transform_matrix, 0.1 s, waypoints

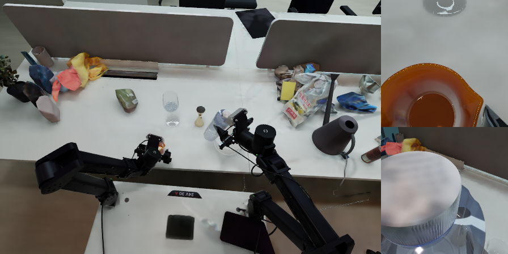R 261 -127 266, 68 70 -20, 72 -69 1, 55. L 241 136 32, 79 -16 -60, -20 -98 0, 82. Camera -161 -26 897, 53 2 -85, 7 -100 2
right matrix: 0.138 0.719 0.681 0.261 0.150 -0.695 0.703 -0.127 0.979 0.005 -0.204 0.266; gripper: 0.055
left matrix: 0.584 -0.202 0.786 0.241 -0.124 -0.979 -0.159 0.136 0.802 -0.004 -0.597 0.032; gripper: 0.082

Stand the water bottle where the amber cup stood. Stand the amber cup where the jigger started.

right matrix: 0.153 0.782 0.605 0.257 0.195 -0.624 0.757 -0.078 0.969 0.002 -0.248 0.231; gripper: 0.039
left matrix: 0.597 -0.212 0.773 0.238 -0.139 -0.977 -0.161 0.136 0.790 -0.011 -0.613 0.027; gripper: 0.083
